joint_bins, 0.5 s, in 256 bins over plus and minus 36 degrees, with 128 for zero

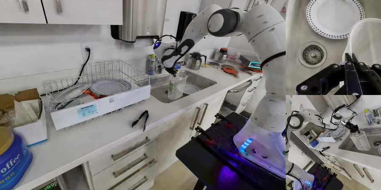R joints -5 48 -2 -85 -48 122 -69, 683 -222 87, -8 -65 -75, -100 1 9, 4. Camera -29 684 532, 67 -54 -51, -59 -80 7

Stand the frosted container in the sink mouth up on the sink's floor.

126 141 125 133 129 138 129 0
